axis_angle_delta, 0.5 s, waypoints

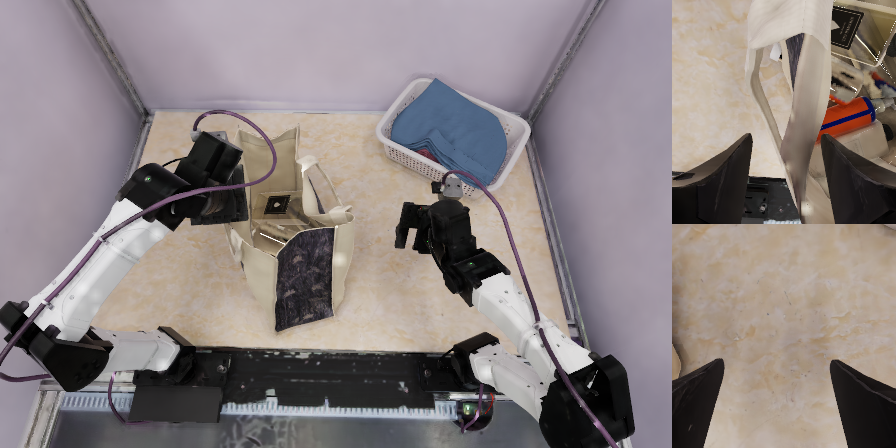R 285 -204 141, 81 15 -57, 5 -98 -19, 87. L 255 187 261, 58 3 -81, 9 -100 3, 55. Camera -159 -41 965, 48 2 -88, 2 -100 -1

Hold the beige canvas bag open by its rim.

left position: 0.0 -0.2 0.2; rotation: -0.62 -0.78 -0.07 2.8; gripper: 5.4
